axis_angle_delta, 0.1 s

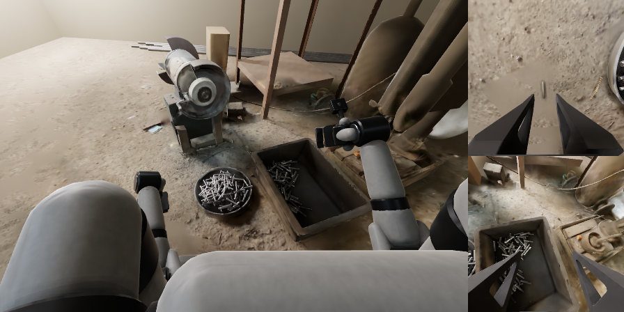R 586 -284 311, 73 -13 -67, 1 -98 20, 89. L 429 348 69, 21 5 -98, 27 -96 1, 37. Base. Camera 65 59 748, 69 0 -72, 0 -100 0

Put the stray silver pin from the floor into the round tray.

right position: 0.0 0.0 0.0; rotation: -0.45 -0.80 -0.39 0.1
left position: 0.0 -0.3 -0.3; rotation: -0.83 -0.52 0.19 0.5; gripper: 3.6
